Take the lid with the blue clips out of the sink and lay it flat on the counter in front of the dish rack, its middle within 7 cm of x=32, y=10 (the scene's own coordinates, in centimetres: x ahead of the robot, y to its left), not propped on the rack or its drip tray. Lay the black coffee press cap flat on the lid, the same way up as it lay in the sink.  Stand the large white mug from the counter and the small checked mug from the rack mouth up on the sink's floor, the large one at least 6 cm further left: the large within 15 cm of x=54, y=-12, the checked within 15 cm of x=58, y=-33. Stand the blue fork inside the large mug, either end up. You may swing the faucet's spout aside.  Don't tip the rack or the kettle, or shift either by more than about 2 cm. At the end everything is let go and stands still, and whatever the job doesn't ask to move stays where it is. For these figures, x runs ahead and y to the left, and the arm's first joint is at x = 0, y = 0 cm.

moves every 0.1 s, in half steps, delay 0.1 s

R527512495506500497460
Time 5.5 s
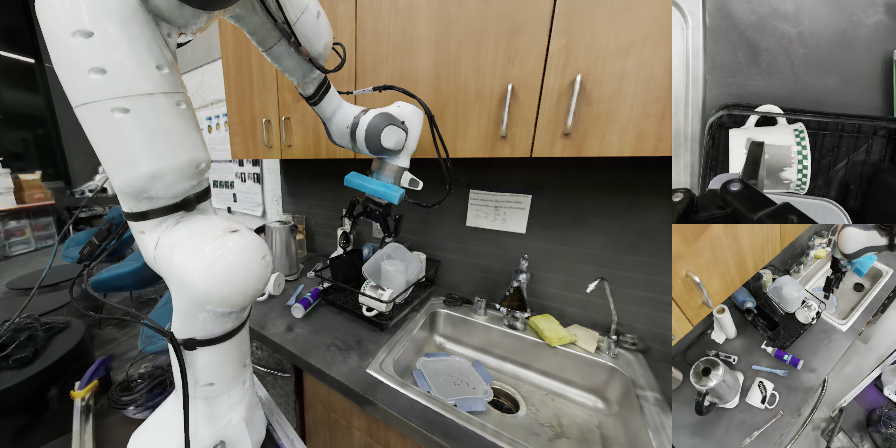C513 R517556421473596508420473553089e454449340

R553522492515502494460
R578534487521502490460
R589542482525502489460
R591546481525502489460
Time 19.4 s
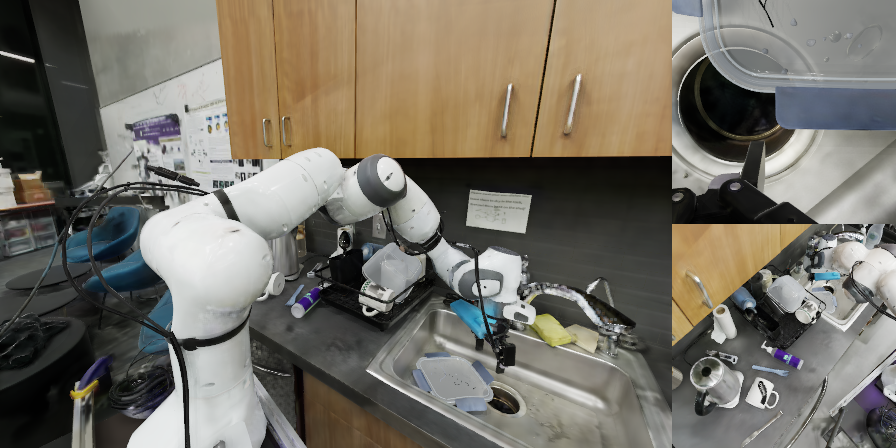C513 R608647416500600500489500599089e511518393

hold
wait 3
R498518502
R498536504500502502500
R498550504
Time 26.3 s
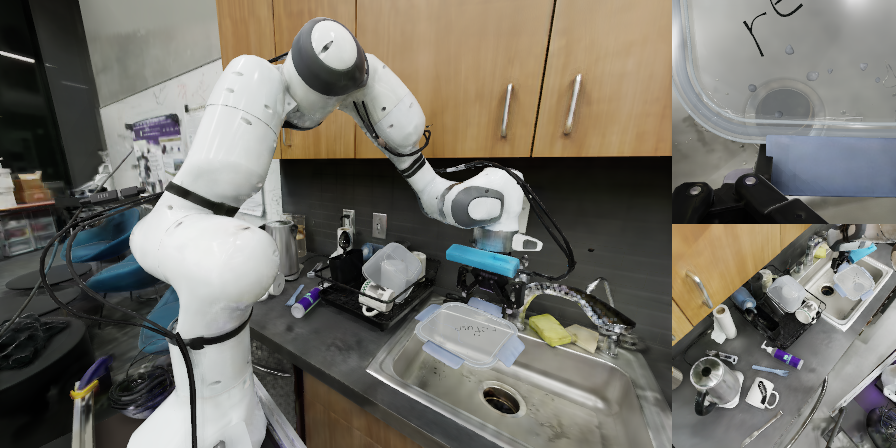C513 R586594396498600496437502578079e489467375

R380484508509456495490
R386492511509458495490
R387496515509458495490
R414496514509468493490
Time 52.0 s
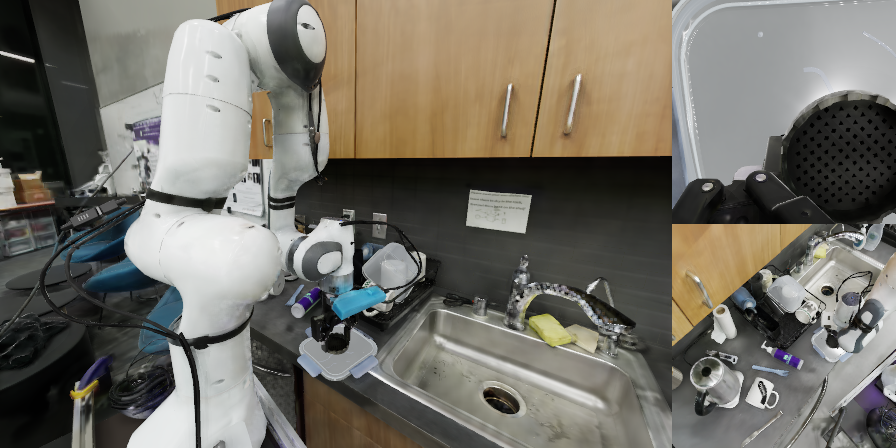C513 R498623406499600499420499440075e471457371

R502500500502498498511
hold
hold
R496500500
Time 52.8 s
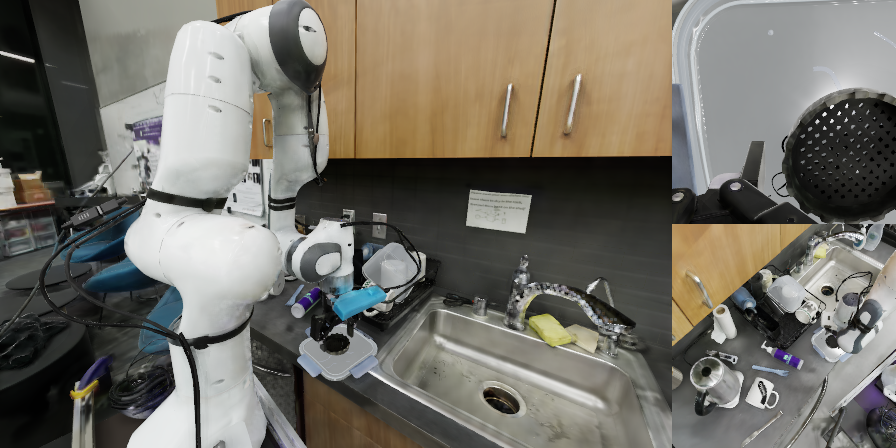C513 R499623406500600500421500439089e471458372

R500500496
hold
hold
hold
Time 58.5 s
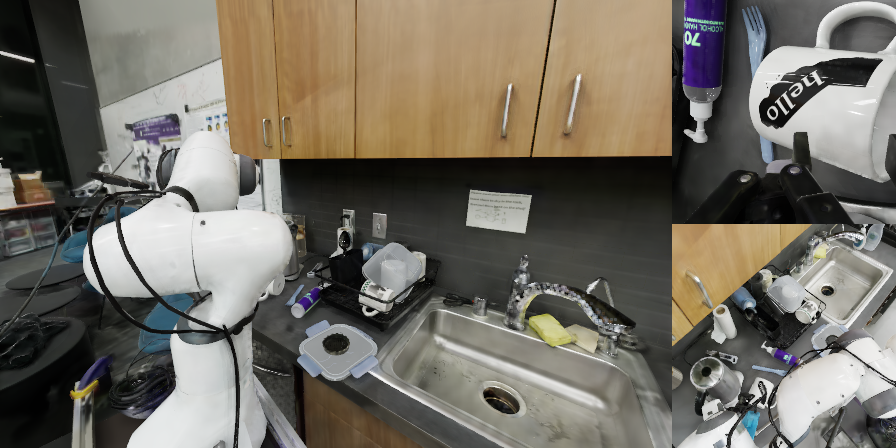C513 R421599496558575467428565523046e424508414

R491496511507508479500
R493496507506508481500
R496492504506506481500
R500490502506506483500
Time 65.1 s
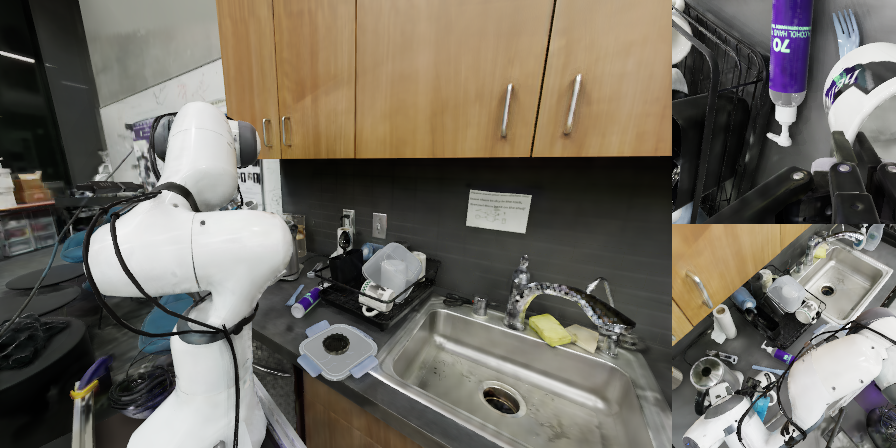C513 R436585489565569468436572526007e429490408

hold
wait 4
R521496478500500504493
R541492459497500508493
R560488439497502512493
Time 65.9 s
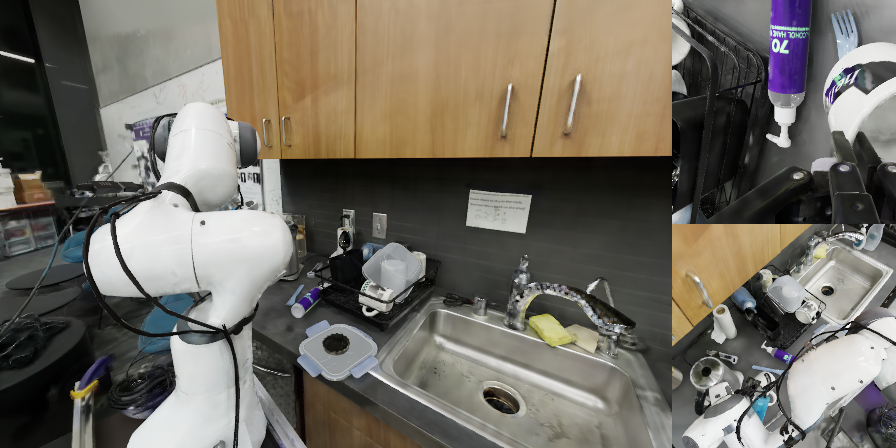C513 R436586488564569467436572526007e429489407

R573482424496502516493
R578480419498500518493
R556484432500498514493
R553484428502498514493
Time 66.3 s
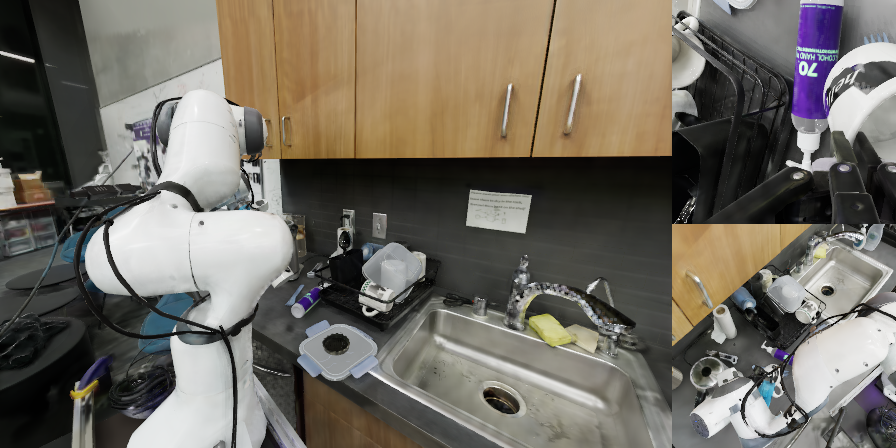C513 R447583480559571461433570525007e435481403

R551488423502498516493
R558488416502498518493
R551490429502498516493
R555488428502498516493
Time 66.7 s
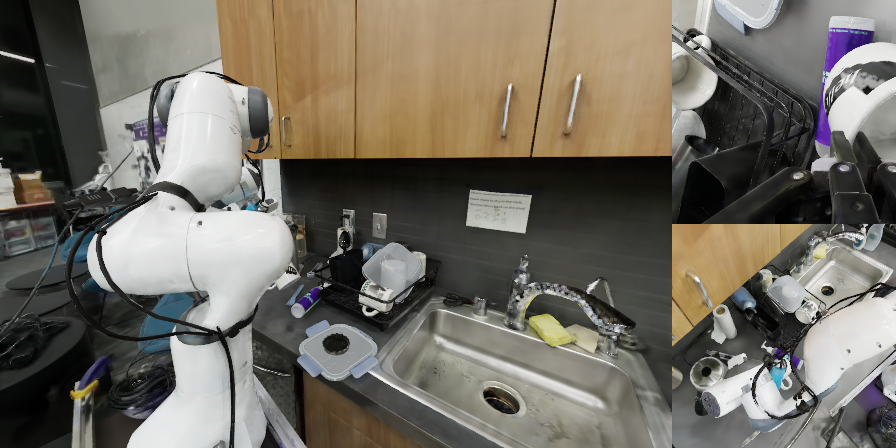C513 R455582472555573459430567524007e440473398

R555488424502498516493
R560488418502498518493
R546490431504498515493
R549488429504498517493
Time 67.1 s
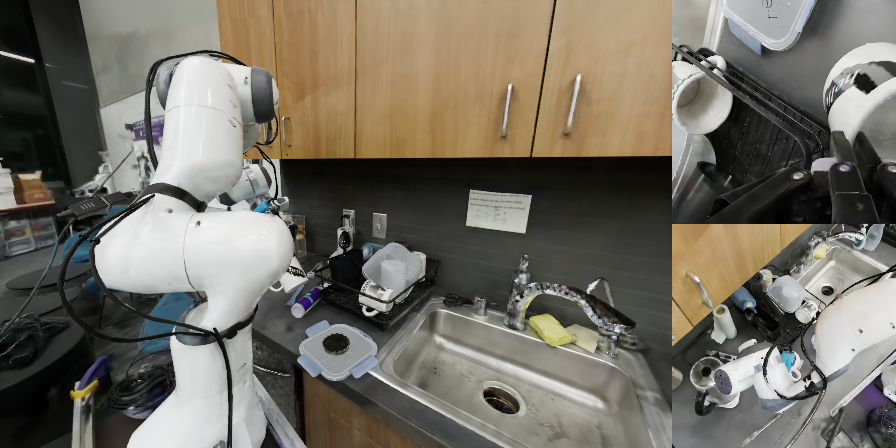C513 R464580463550575456426563524007e445467391

R551488425504498517493
R556486420504498519493
R544488433504498515493
R546488431504498515493
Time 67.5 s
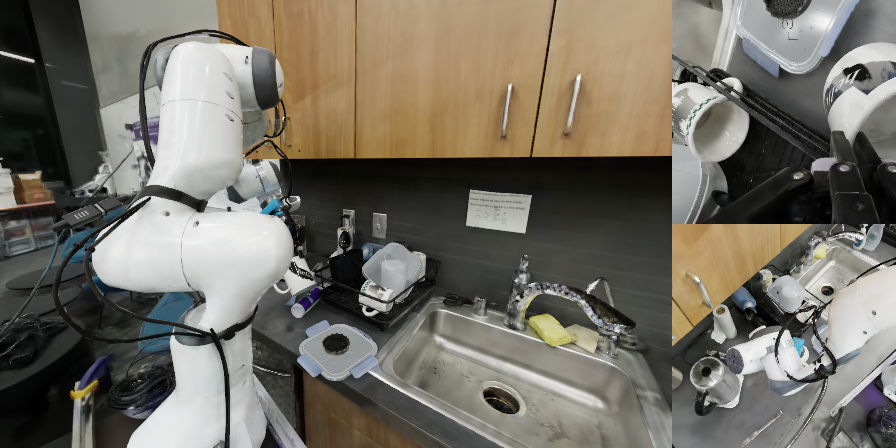C513 R473578454545576454423560523007e449462385

R549488429504498517493
R553488424504498517493
R544492437506498515493
R546490435506498515493
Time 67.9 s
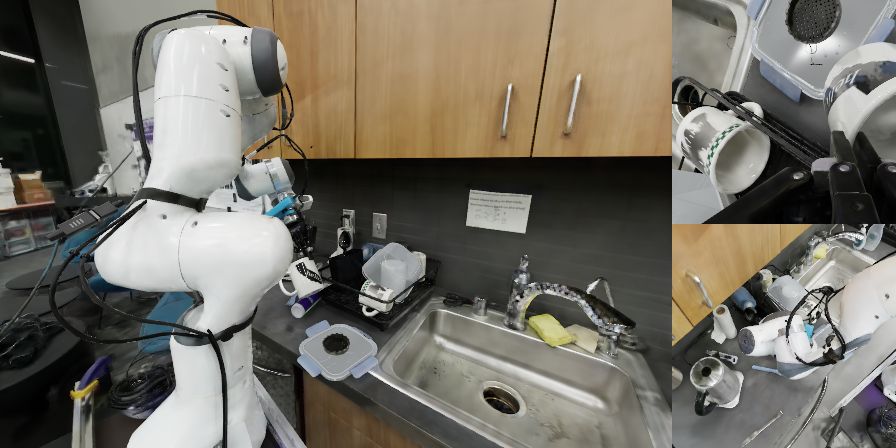C513 R480577447541577452420556523007e452459379

R546490433506498515493
R553488426506498517493
R541490438506498515493
R544490437506498515493
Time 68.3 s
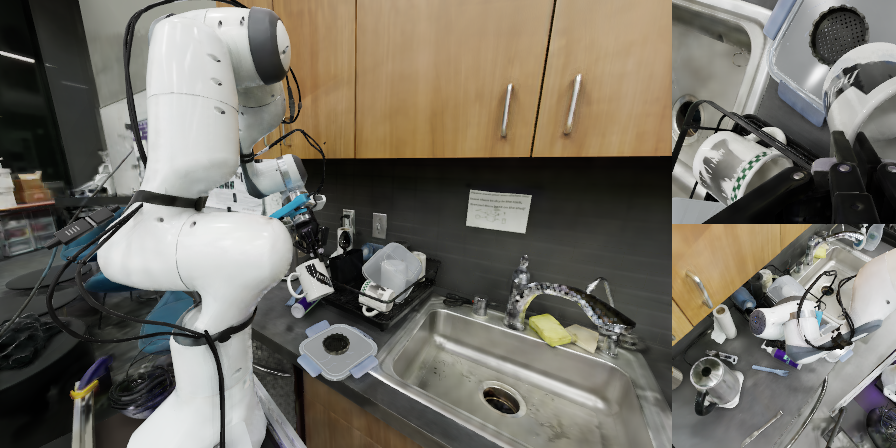C513 R490575437535579449417551522007e455455372

R546490435506498515493
R551490429506500515493
R539492442507500513493
R541492440507500513493
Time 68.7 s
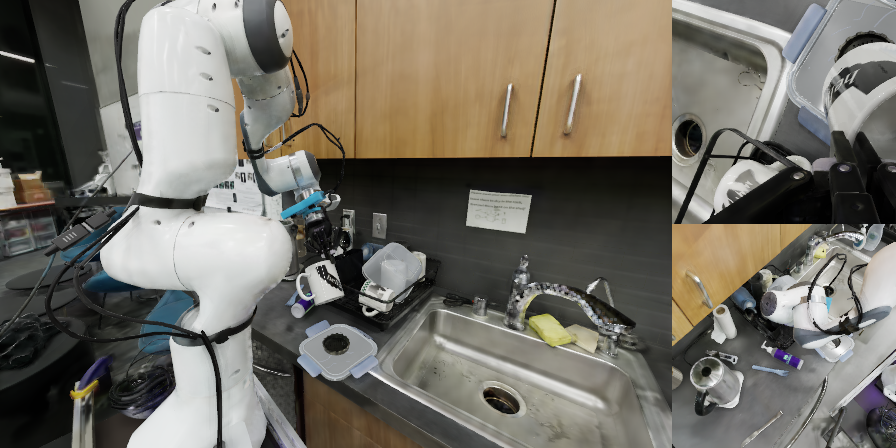C513 R498573429529580447414546523007e457453366

R543492439507498513493
R552490432506498515493
R541492444509498511493
R545492443509498511493
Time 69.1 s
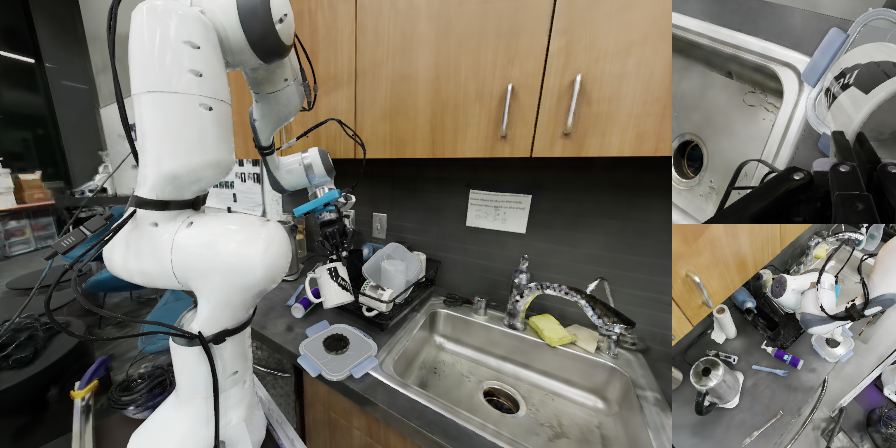C513 R506571420523580445412541523007e459452362

R547492441507498511493
R556492434507498511493
R545494447507498509493
R551498446507496509493
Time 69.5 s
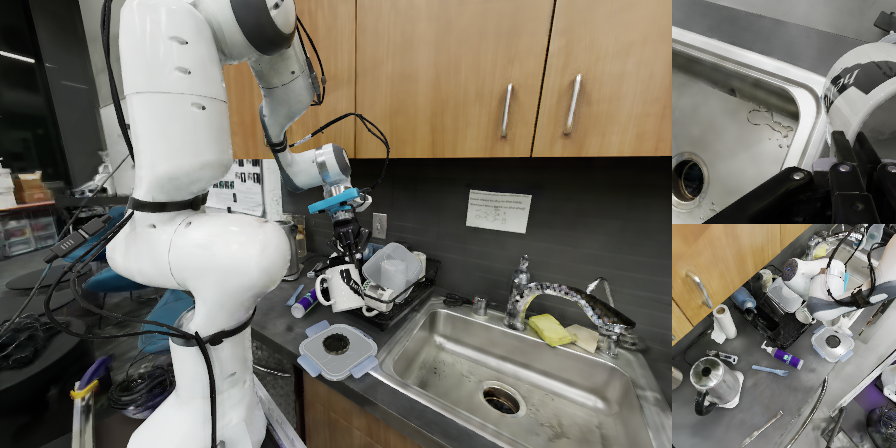C513 R513570413517581444410536525007e460451358

R557504446509496507493
R565506441509496507493
R554506454509496505493
R559514457512494503493
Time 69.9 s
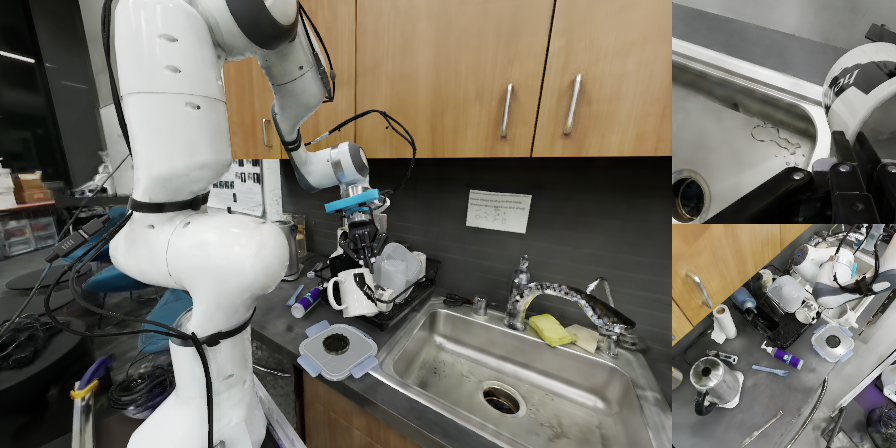C513 R522570404510582444408530527007e462451356

R565522459514494504493
R574528456516492504493
R561526465512494503493
R564536471514494502493
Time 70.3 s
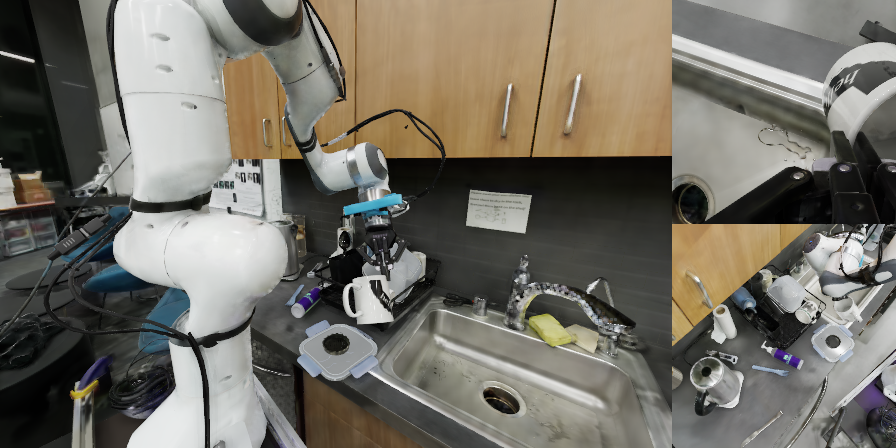C513 R532572398506585448407524528007e465451355

R567548480516492502493
R573558482518492502493
R558550485516494502493
R556558490518496502493
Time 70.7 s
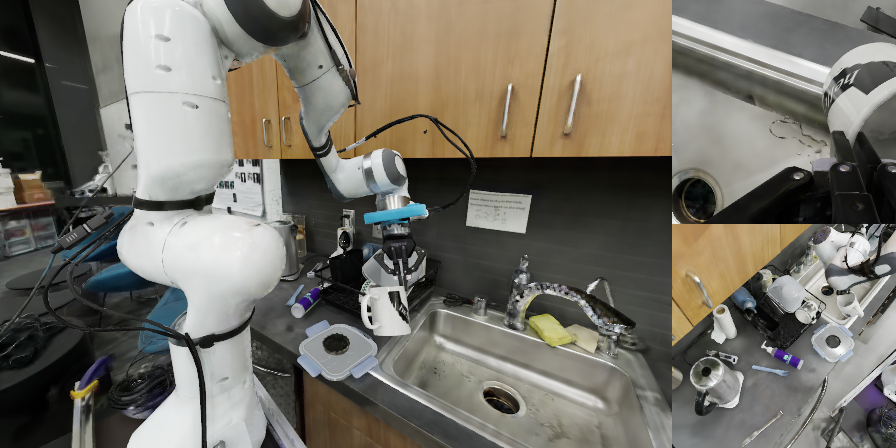C513 R540577395505588452406521528007e467452356

R556564501522496503493
R564572507526496501493
R552558506520496500493
R553562508520496500493
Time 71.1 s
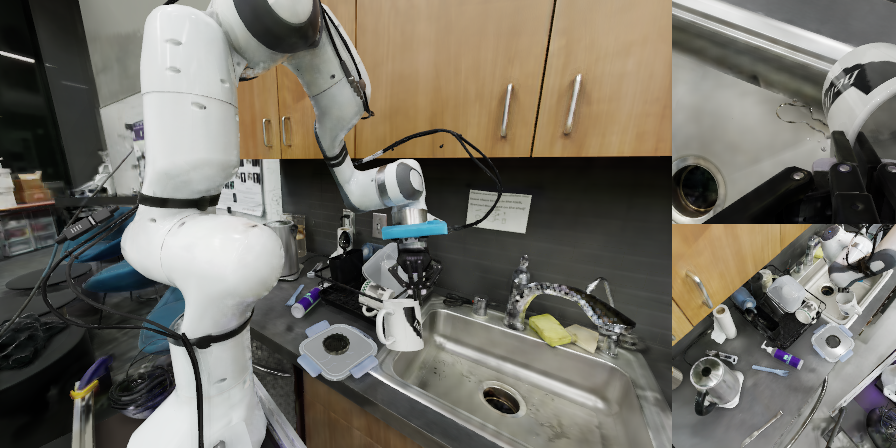C513 R548586393503591460405516529007e471454360

R556566517522496499493
R564576522526496499493
R554562516522496499493
R557564515522496499493
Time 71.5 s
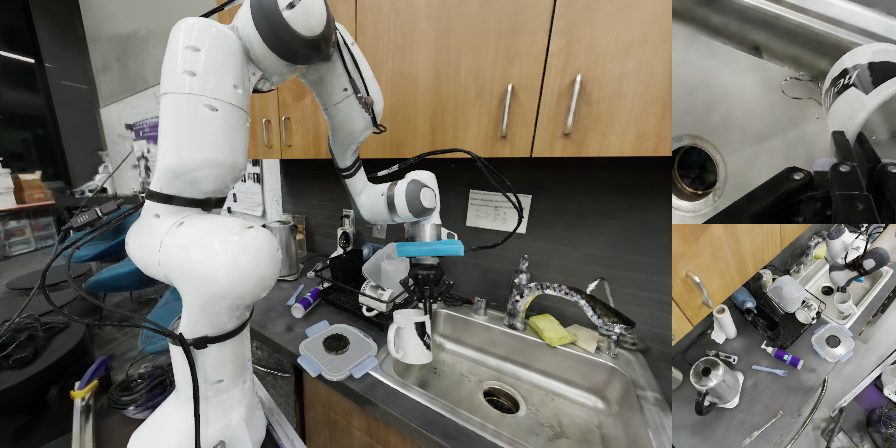C513 R556597394502595470405511529007e478458366

R558568519522496499493
R562574521527498497493
R552562520523498497493
R554566518523498497493
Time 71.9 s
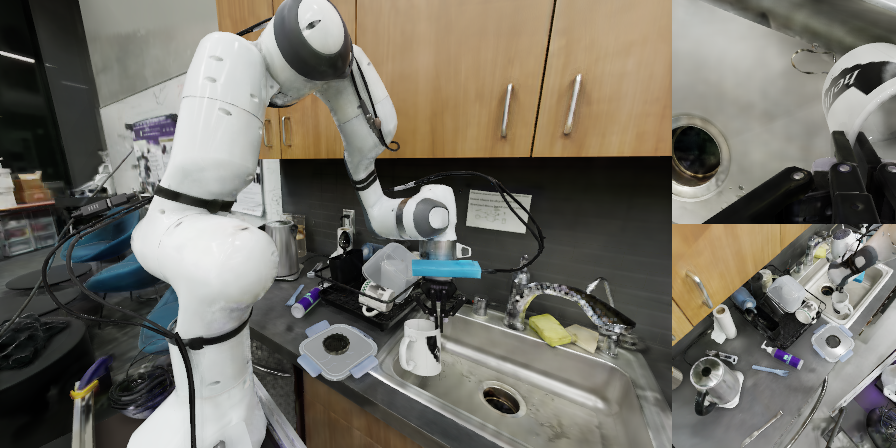C513 R563606395501598479405507529007e484463371

R556568521525498497493
R564574524527498497493
R554560518523498497493
R552564516521498496493
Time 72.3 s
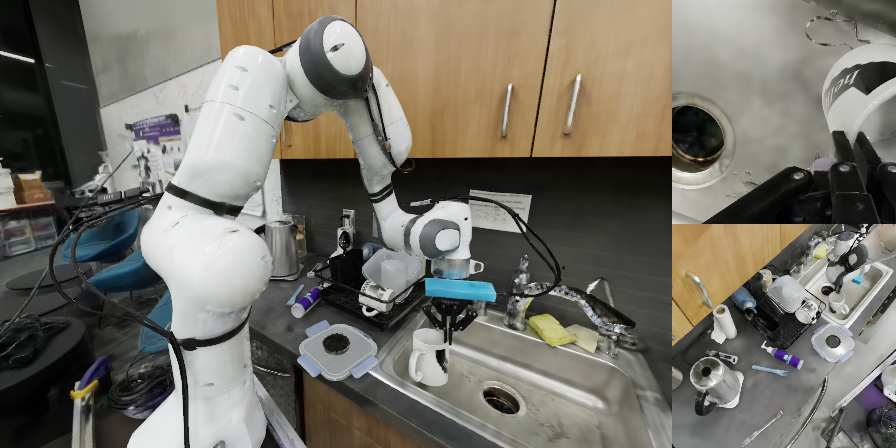C513 R569614396500599488404504529007e492468373

R548564518521498496493
R546562520521498496493
R538550517517500496493
R529544513513500495493
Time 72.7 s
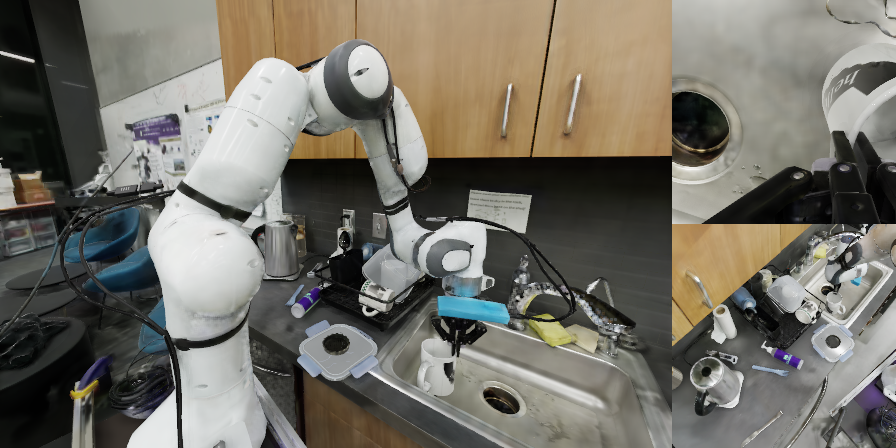C513 R575625397499600496404500528007e500475374

R521538513509500493493
R514532514509500493493
R511528511507502495493
R509524509507502495493
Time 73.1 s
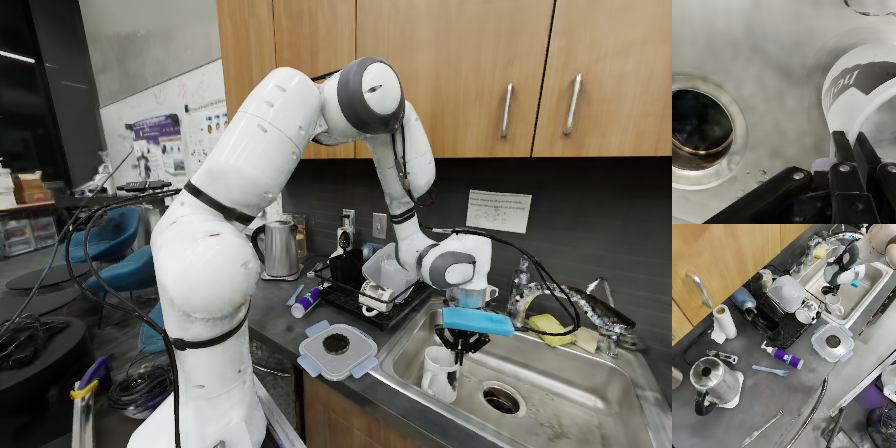C513 R577630398499600497404499528007e505479374

R511520507507502495493
R511518507509502493493
R509518507509502493493
R507516507507502495493
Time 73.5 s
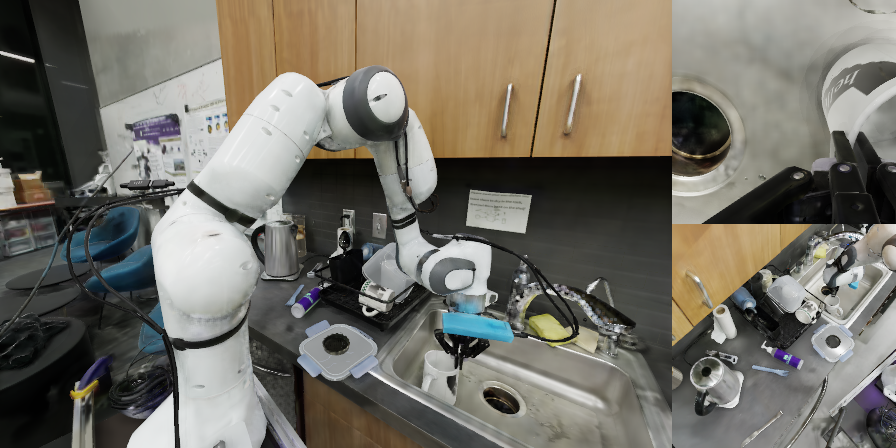C513 R577634398499600498404499528007e506482375

R507510507507502495493
R507506507507502495493
R507500509507502495493
R505500507507502495493
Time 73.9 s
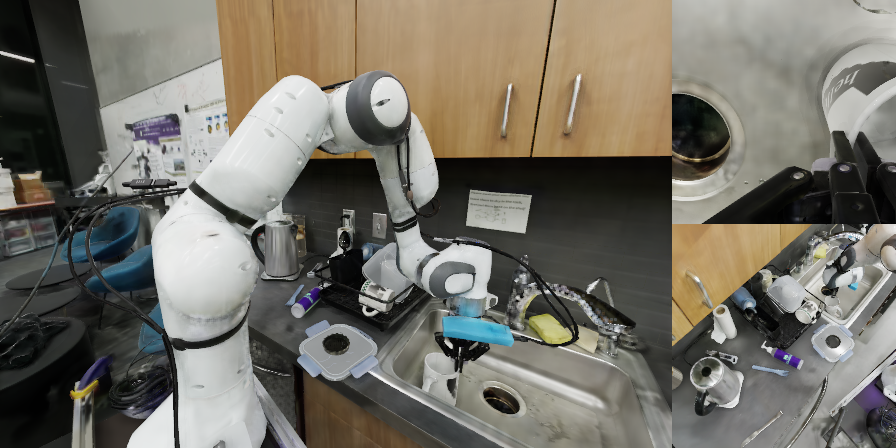C513 R577635398499600497404499528007e507483375

R505500507507502495533
R503500506507502495533
R502500504505502495530
R496500500502502496521
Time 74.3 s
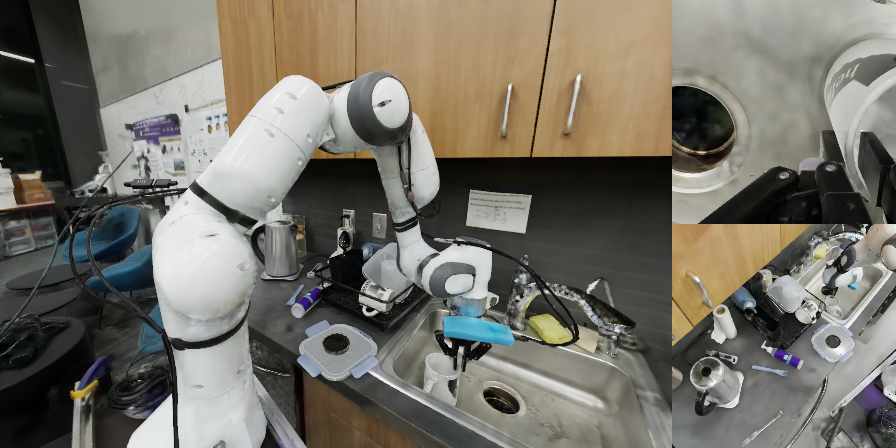C513 R579635399500600499404500528022e508483375

R492502497502500498512
R488502497
R489502495
R493498495
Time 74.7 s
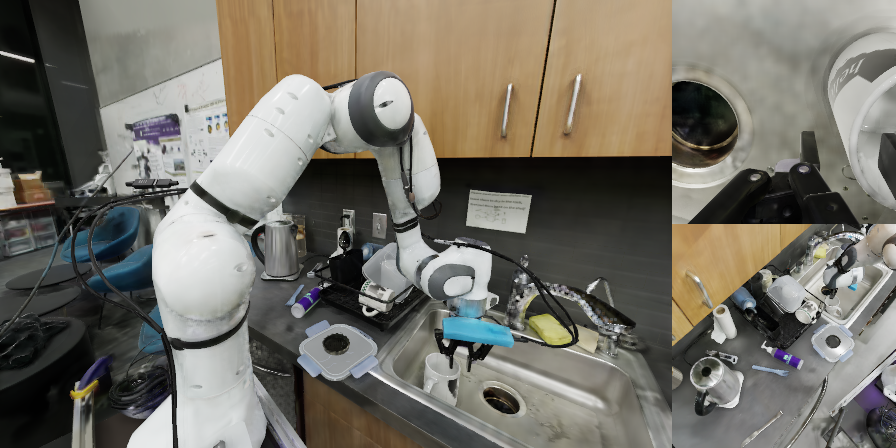C513 R579635399501600501404501528039e508483374

R496496498
R498494500
R500494500
R498494500
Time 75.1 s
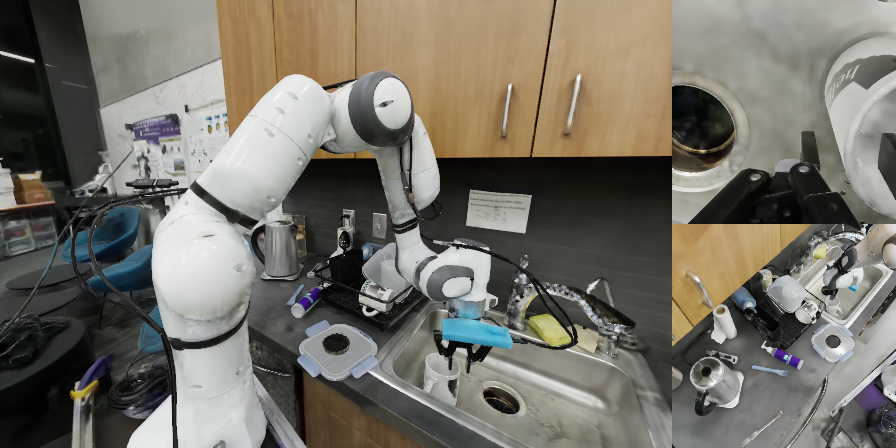C513 R578635399501600501404501528039e508483374

hold
hold
hold
hold
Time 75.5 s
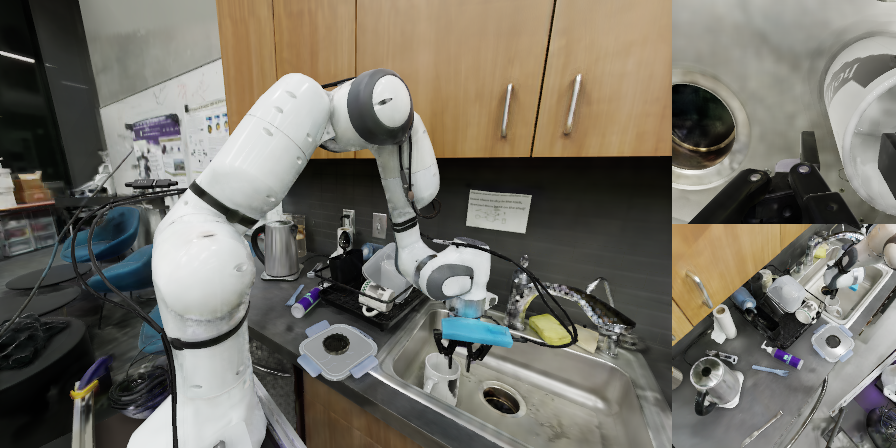C513 R578635399502600501404501528039e508482373

hold
R500472500
R500444500
R491404507496502498506
R479374510492504497506
